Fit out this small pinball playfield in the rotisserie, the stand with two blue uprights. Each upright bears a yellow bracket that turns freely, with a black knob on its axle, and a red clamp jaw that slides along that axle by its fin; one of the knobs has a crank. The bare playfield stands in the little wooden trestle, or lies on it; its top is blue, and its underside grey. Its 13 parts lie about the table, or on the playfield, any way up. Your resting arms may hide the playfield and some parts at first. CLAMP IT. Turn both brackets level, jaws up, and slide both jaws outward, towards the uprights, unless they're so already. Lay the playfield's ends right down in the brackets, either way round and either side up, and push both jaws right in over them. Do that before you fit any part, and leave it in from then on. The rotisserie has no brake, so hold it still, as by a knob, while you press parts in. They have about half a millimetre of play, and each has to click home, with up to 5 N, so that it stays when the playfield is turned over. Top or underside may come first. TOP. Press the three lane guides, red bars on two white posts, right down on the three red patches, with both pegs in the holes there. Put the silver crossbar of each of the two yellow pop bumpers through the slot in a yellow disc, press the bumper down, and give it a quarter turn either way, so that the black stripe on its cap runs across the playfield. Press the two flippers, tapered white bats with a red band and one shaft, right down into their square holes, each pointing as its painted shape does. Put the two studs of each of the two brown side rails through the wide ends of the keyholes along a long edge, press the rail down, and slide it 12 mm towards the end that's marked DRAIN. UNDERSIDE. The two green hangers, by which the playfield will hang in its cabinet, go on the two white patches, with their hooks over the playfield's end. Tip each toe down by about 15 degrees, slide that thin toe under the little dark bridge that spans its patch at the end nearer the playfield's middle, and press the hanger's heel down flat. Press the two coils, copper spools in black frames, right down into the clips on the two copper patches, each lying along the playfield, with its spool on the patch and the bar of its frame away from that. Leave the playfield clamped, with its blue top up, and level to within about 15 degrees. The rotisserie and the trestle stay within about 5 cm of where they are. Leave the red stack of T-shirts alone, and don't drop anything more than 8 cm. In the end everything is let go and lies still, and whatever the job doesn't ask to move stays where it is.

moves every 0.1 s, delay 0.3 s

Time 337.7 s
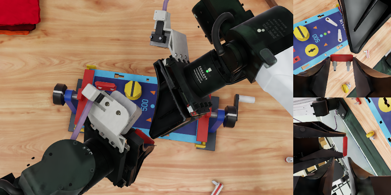C576 R501633268422553465547585523024 L499636265566550557573474437041

R492514499
R491513498
R491512498
R491512498
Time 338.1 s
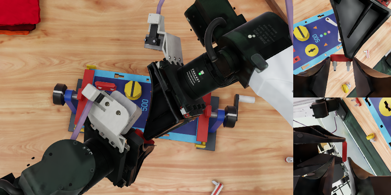C576 R499635267423553465548585522024 L499636265566550557573474437041

R494511499
R496509501
R498507501
R498507501
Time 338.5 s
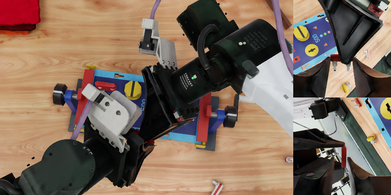C576 R497636266423553465548585522024 L499636265566550557573474437041

R499507500
R499507500
R499506500
R499504500
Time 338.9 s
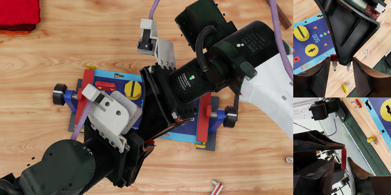C576 R496637266422553465548585522024 L499636265566550557573474437041

hold
hold
hold
hold
